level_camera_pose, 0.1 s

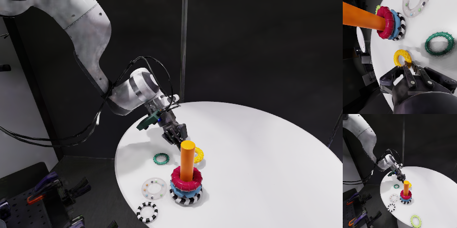R 46 457 561, 51 76 -41, -58 65 49, 23. Camera 503, 0 48 88, 100 0 0
R511614390551576459442565549023

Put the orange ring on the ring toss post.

R509595386551576459441565547000
